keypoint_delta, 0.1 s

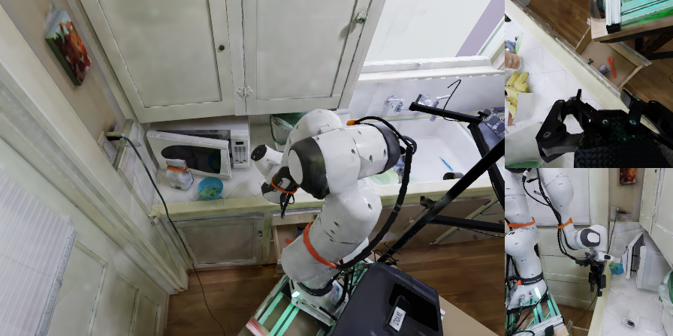R 175 973 630, 45 89 8, -65 39 -66, 84. Camera 1051, 0 78 63, 100 0 0

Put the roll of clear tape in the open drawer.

R522489527479509516499500506
